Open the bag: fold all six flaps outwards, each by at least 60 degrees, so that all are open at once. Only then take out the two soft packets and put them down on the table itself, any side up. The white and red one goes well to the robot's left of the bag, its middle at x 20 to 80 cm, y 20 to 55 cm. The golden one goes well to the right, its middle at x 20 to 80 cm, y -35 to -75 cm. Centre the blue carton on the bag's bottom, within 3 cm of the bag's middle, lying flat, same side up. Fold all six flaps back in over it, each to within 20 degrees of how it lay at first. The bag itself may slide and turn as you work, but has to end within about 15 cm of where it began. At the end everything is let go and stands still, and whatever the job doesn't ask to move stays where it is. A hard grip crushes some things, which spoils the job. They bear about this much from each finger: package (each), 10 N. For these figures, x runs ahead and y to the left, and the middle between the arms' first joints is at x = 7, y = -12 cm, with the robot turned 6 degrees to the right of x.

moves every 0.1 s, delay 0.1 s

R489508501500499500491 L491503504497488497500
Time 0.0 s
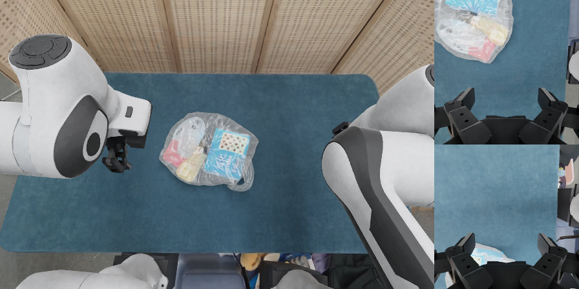C568 R567646294501600498493498400085e560559177 L445644301501600499494499400085e436560184

R478515502500499500491 L482507508494477495500
R468523503501499500482 L476509512492474493500
R468524504501498500489 L479508513492474493500
R468524504501498500481 L481506511492473493500
R468524504500499500489 L479507511493473493500
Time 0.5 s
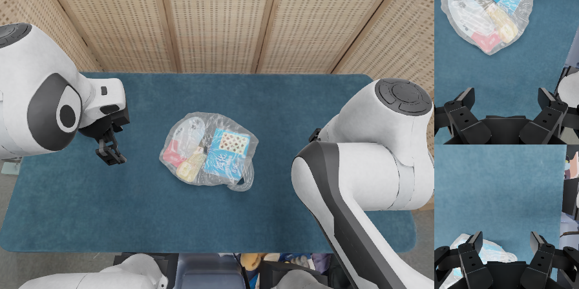C568 R555655294501600499496499400065e561558180 L436648304513599491535487407085e438556194

R468525504500499500479 L480508512493474493500
R468525504500498501488 L480508512493474493500
R468525504501498501479 L480507512492474494500
R468526504501499500487 L479507511492474493500
R468526503501499500479 L480507511493473493500
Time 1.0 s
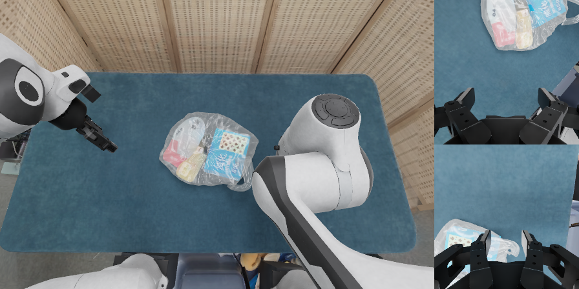C568 R540666295500600499499499400043e561555188 L425652309529595489569472434085e438553206

R467527504500498500486 L479508512493473493500
R468527504500498500479 L479508512493474494500
R468527504500499500484 L479508513493474494500
R469525504501499501482 L479508512493473493500
R471524503501499501490 L479507512493473493500
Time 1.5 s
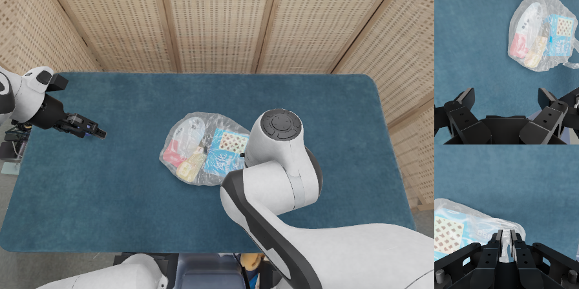C568 R522681296500600499503499400011e557552204 L413657315545589496588455484085e434552218

R484513502500499500492 L488504508496485496500
R495504502 L497501504500497499500
R502497502 L503499502
hold
hold
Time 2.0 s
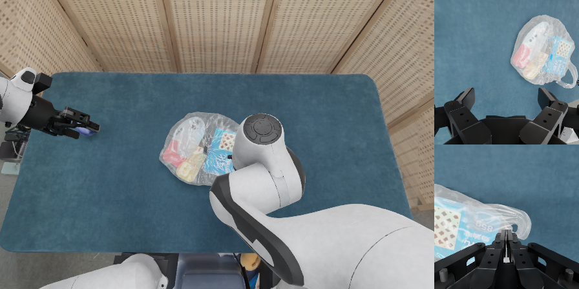C568 R517685296500600499504499400002e555552212 L409658317550587501587450502085e432552222

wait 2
R498513500
R497525500
R496539500
R497541502
R507524497
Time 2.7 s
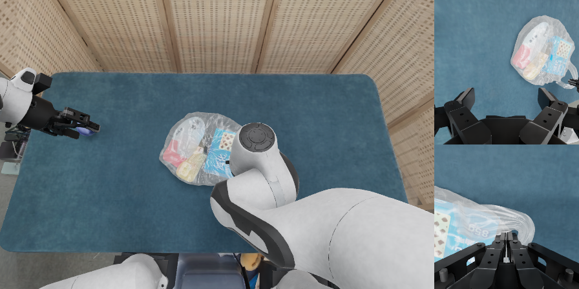C568 R516696296500600499504499400002e554552220 L409658317550587501587450502085e432552222

R517507492
R523496489
R522500487
R521508488500501507498
R523511490500501513498
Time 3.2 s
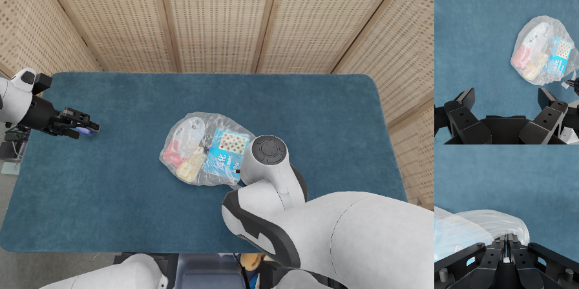C568 R524701291499600499504499400002e555553220 L409658317550587502587450502085e432552222

R516486493501497513498
R505460496501494509498
R498441497501494508498
R502446495501494509498
R498458501502492509498
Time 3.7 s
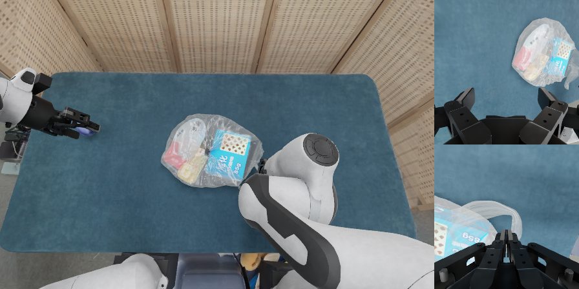C568 R529688289483599500510502400002e560552202 L409658317550587502586450502085e432552222

R489461505504491510498
R472476511506490511498
R462490515509489512498
R459503520510489512498
R461502523510489511498
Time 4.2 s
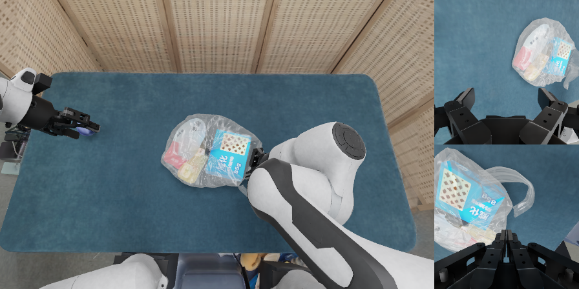C568 R518672293463593505528517405002e567554193 L409658317550587502586450502085e432552222

R471503524510487507517
R478506524512485503517
R484512524513484501532
R484513525513484501523
R484513526512485501531
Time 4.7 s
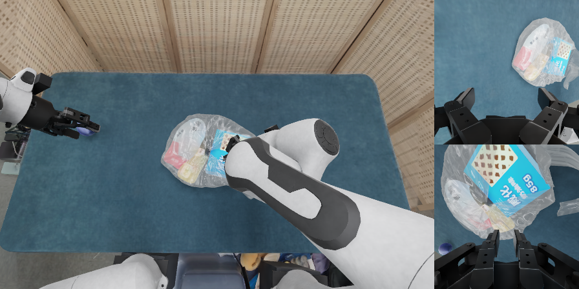C568 R504676304453587512550538422025e564552211 L409658317550587502586450502085e432552222

R483513526512485502523
R482514526513484502531
R482515527513484501523
R482518526513484501531
R483519524513484501522
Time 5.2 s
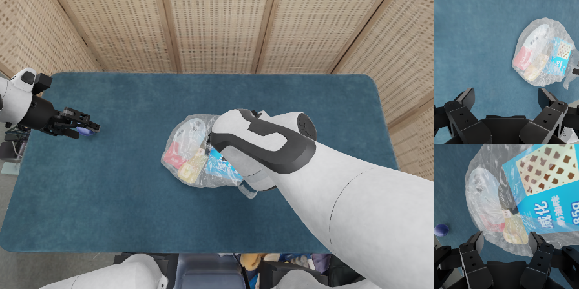C568 R495682317446583516569554451067e554554228 L409658317550587502586450502085e432552222

R490523515512485502514
R496525508512485501506
R500516502507492501500
R500505502
R498497501
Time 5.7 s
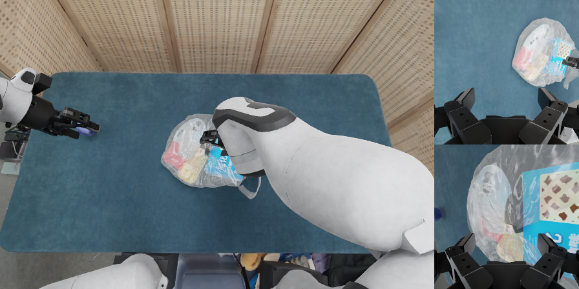C568 R492693322441579517576561477085e546558239 L409658317550587502586450502085e432552222

hold
hold
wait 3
R500513503
R499525506
R498522507
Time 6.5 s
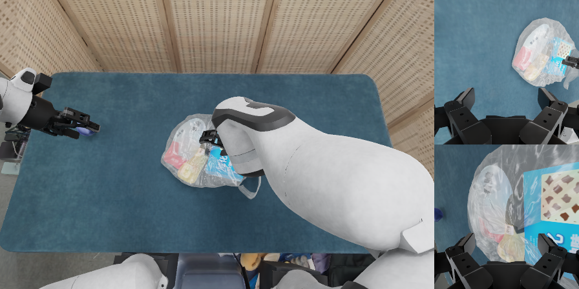C568 R491695322441579518576561477085e545559240 L409658317550587502587450502085e432552222

R498509507
R498496509
R498499510
R497497513
R497495512
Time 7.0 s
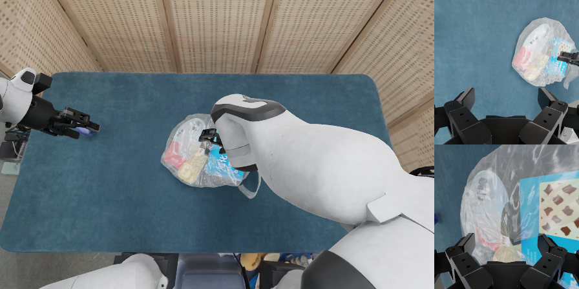C568 R490698325441579518575562477085e542562245 L409658317550587502587450502085e432552222

R497486514
R497481516
R494472524
R493468529
R502467532
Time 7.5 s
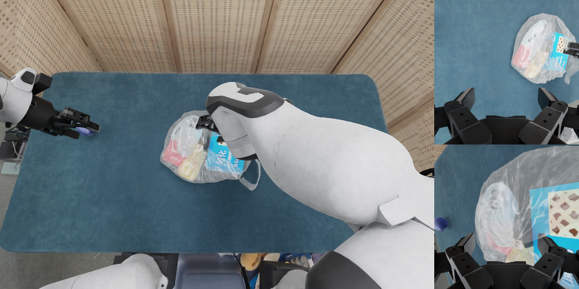C568 R488691333441579518575562477085e543561244 L409658317550587502587450502085e432552222

R513469530
R522475530
R522479532
R522488533
R523493535
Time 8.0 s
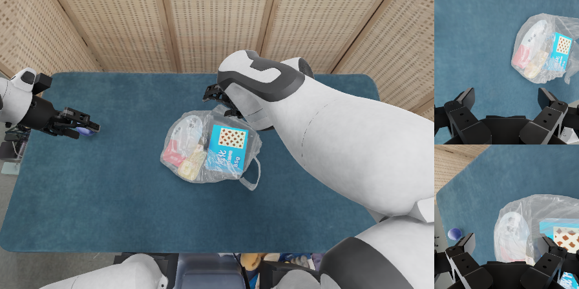C568 R495675352441579519575562477085e547560244 L409658317550587502587450502085e432552222

R501500499
R478503462
R461522447500494498500
R465536464500488497500
R481546490499487498500
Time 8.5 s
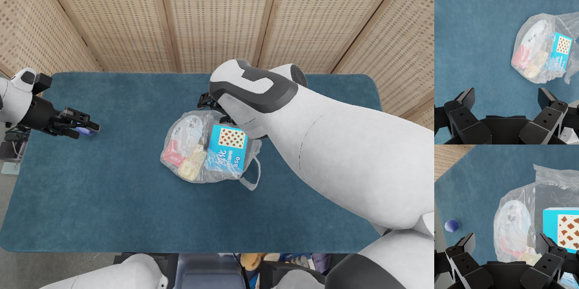C568 R489676344441579516577561480085e547559242 L409658317550587502587450502085e432552222

R491543499499489499500
R497519501500494500500
R499504501
R500496501
hold
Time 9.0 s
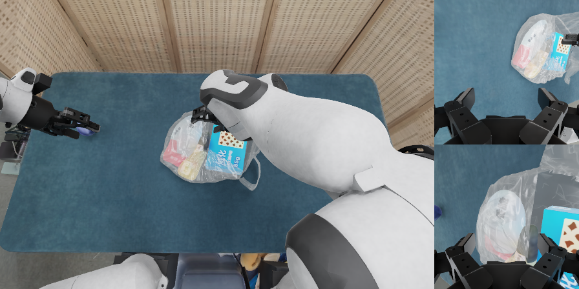C568 R484692341442581506581558491085e541566252 L409658317550587502587450502085e432552222

hold
hold
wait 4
R495499506500497500500
R491499513500493500500
R490512512500495500500
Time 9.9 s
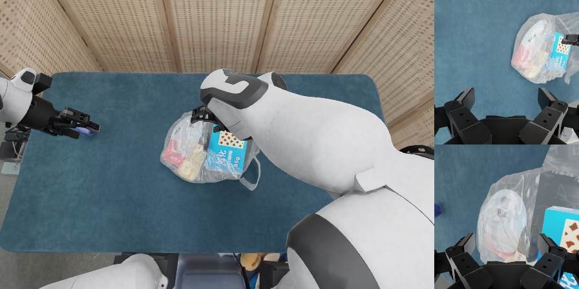C568 R483692341442581504581559495085e541566252 L409658317550587502587450502085e432552222

R494527506
R495523499
R494508502
R492496504
R490500501
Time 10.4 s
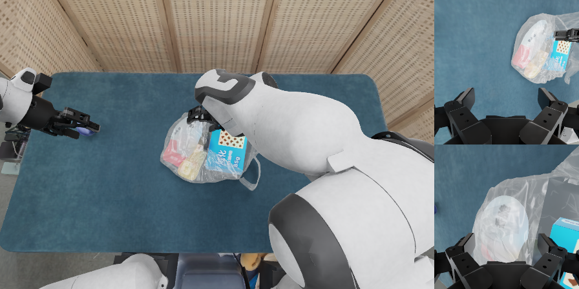C568 R479698344441581502581559497085e538571258 L409658317550587502587450502085e432552222

R488498501
R488495503
R487487503
R485482502
R487471509
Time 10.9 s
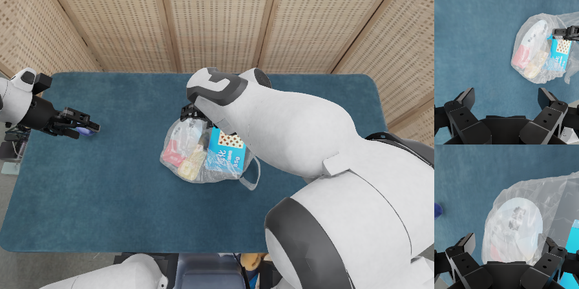C568 R474696344441581502581559497085e536571257 L409658317550587502587450502085e432552222

R492464518
R496467530
R495475534
R492488538
R491494539
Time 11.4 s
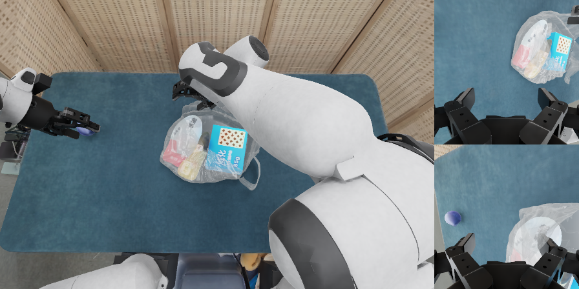C568 R469679357441581503581559497085e538570256 L409658317550587502587450502085e432552222

R502498502
R514501464
R520503443500493500500
R518504451501487501500
R517509462499483502500
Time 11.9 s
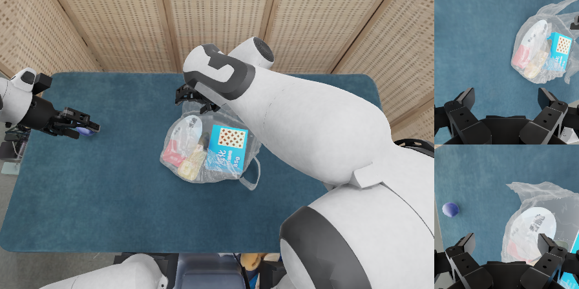C568 R473679348441581498581559503085e540567254 L409658317550587502587450502085e432552222

R519511461499482501500
R518508458500482501500
R516508458500482501500
R517511459500481501500
R518511461500481501500
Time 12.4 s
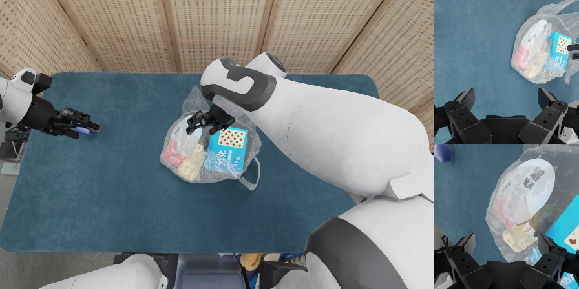C568 R481683329443580480575560526085e545563250 L409658317550587502587450502085e432552222

R511517476500484501500
R505525489499486501500
R500520500499492500500
R499508502
R499495501
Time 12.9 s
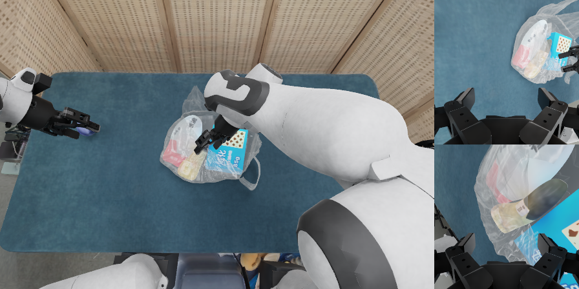C568 R487693319450579464565562545085e544566254 L409658317550587502587450502085e432552222

R500496499
R500502499
hold
hold
hold
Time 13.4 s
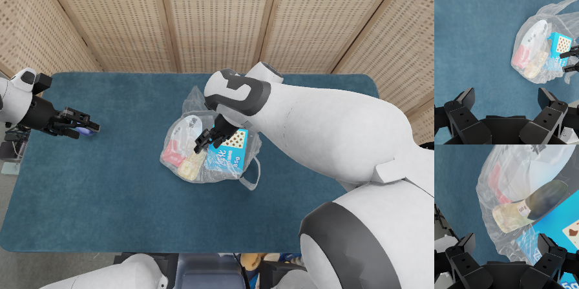C568 R487692319450579464565562545085e545566254 L409658317550587502587450502085e432552222

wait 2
R503512497
R507524495
R504522495
R499508497
R494497495
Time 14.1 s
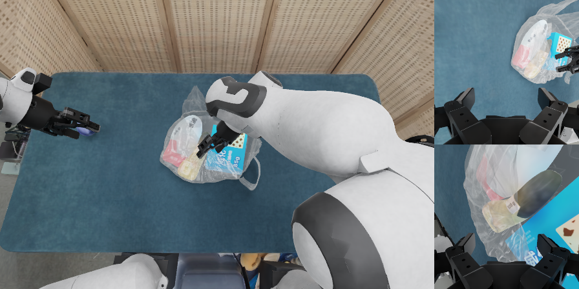C568 R488699317450579464565562545085e544568256 L409658317550587502587450502085e432552222

R494498491
R494498488
R494493489
R493485488
R492480487
